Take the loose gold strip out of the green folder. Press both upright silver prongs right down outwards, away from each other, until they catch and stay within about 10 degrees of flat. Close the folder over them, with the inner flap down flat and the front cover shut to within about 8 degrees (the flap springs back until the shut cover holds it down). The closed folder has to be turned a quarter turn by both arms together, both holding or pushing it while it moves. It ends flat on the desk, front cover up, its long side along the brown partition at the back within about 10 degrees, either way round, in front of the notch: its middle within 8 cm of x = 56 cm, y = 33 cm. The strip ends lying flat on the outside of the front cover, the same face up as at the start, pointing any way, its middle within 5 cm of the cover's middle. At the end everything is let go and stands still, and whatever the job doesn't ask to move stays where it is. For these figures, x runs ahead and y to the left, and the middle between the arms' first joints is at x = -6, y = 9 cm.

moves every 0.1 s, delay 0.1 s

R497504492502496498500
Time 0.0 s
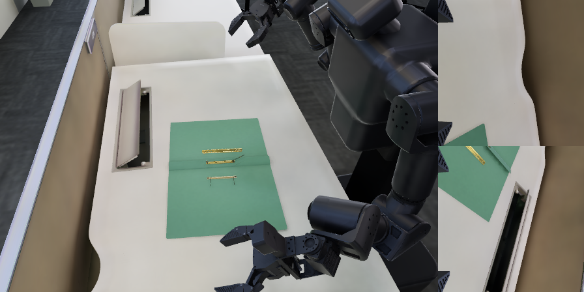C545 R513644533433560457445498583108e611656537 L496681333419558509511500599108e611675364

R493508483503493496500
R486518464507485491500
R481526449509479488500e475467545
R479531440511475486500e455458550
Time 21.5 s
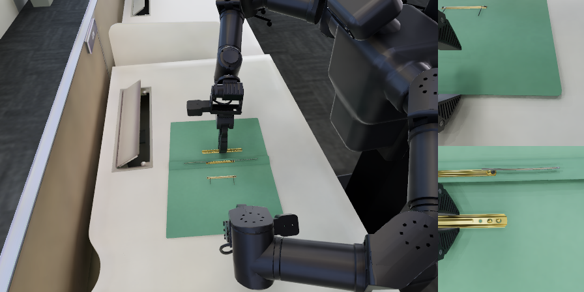C545 R502706455496600500492500600016e522600527 L516703378493577563507563423055e579624315

L502495515507501500500
R500500500 L500500500500500500500
L500500500500500500500
hold
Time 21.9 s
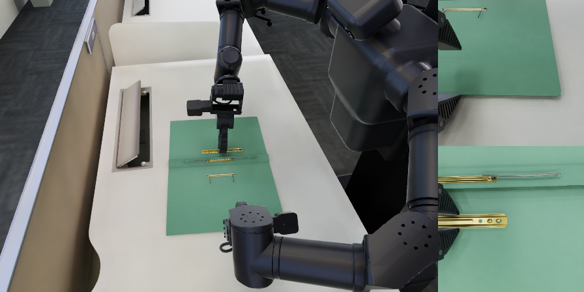C545 R502706455496600500492500600016e522600527 L516703380493576564507565424055e578624315

hold
hold
hold
L501498498
R500501500 L502497497
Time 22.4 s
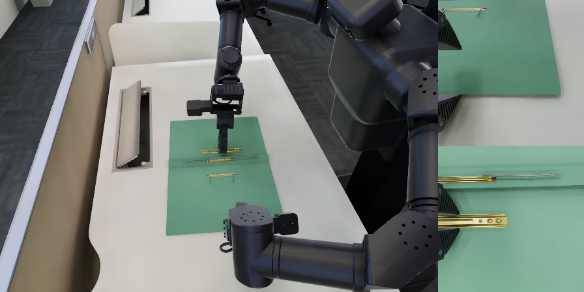C545 R502706455496600500492500600016e522600527 L516703380493576565506565424055e579624315

L508496495498500500500
L514495494497500499500
L524497497497501499500
L532500501497501499500
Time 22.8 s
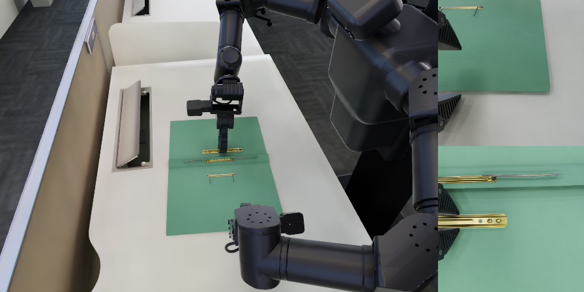C545 R502706455496600500492500600016e522600527 L519702378493577563507563423055e581623314

L530503504
L524505505498501499500
L512505504
Re502506502 L505505503
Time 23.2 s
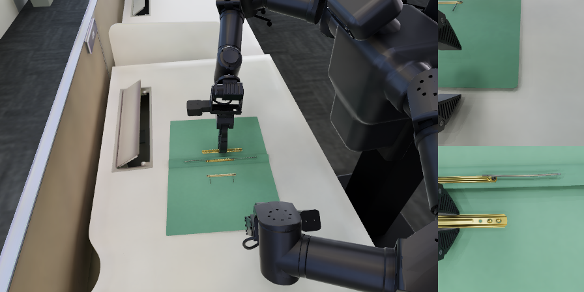C545 R502706455496600500492500600016e522601528 L530703378494580560507560420055e589621310

Re502507503 L501503501
hold
hold
hold
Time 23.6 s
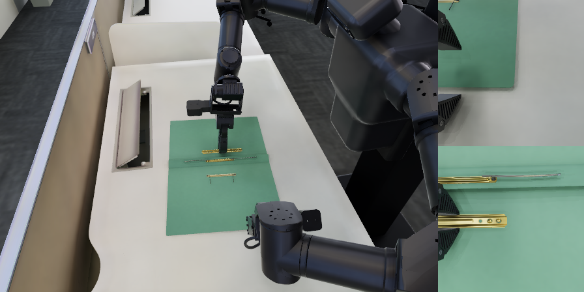C545 R502706455496600500492500600016e522602528 L530704379494580560507560420054e590621310

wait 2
L500501503
L499501506
L499501508
L500502508
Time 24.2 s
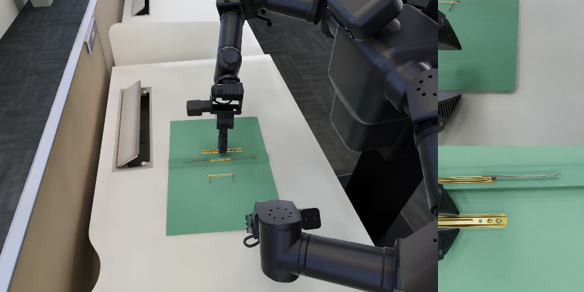C545 R502706455496600500492500600016e522602528 L530704380494580560507560420054e589622310

L501501508502501500500
L501500508504501500500
L501498510509500500500
L501495511512500500500
